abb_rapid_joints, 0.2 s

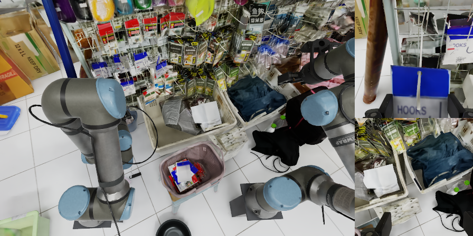R joints -73 -55 -112 -79 83 15, 373 -442 794, 44 0 -90, 1 -100 1, 88. L joints -92 -125 -150 62 111 -13, 469 327 463, 81 31 -50, 36 -93 0, 69. Camera -112 28 1367, 51 -3 -86, -4 -100 1
T_ROB_R: MoveAbsJ [-72.7,-55.1,-112.1,-78.9,83.3,15.3], vmax, fine, tool0;
T_ROB_R: g_MoveTo 87.6;
T_ROB_L: MoveAbsJ [-92.1,-124.9,-150.5,61.6,110.6,-12.6], vmax, fine, tool0;
T_ROB_L: g_MoveTo 68.5;

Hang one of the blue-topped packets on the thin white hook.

T_ROB_L: MoveAbsJ [-91.8,-124.9,-149.9,61.2,110.4,-12.4], vmax, fine, tool0;
T_ROB_L: g_MoveTo 54.2;
